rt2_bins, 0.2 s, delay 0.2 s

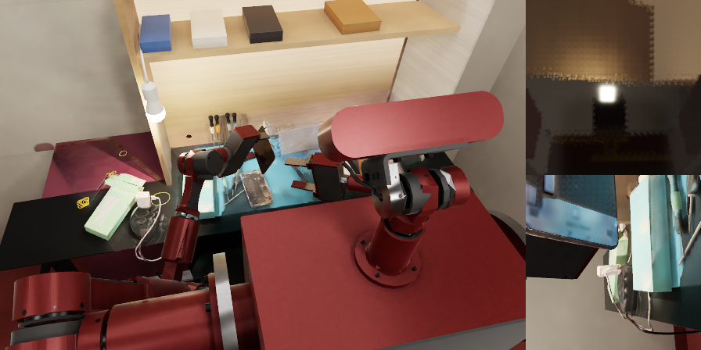R 527 -54 159, 56 80 -22, -5 -23 -97, 92. L 648 27 173, 56 -71 -42, 2 -50 87, 76. Camera -185 177 962, 66 -13 -74, -19 -98 0

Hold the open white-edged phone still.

0 124 132 120 98 124 127 0 128 130 121 154 130 130 83
